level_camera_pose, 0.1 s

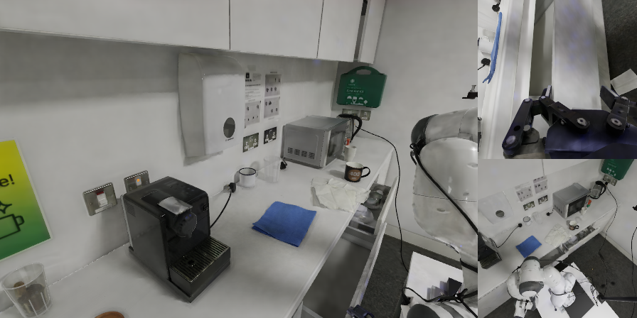R 349 692 452, -15 58 80, 53 73 -43, 88. Camera 590, 0 36 93, 100 0 0
R587673363485558580553573457088

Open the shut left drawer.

R599674353495560580558567453088
